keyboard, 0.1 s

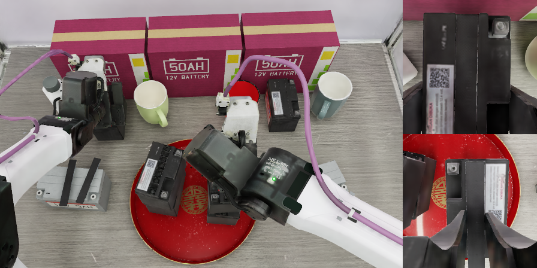R 43 646 255, -7 75 66, 100 4 6, 16. L -244 773 455, -1 66 75, 100 -2 3, 71. Camera 858, -1 89 45, 100 1 0

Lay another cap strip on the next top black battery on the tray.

R> f4 k1 l1 x16 L> f4 k1 x17
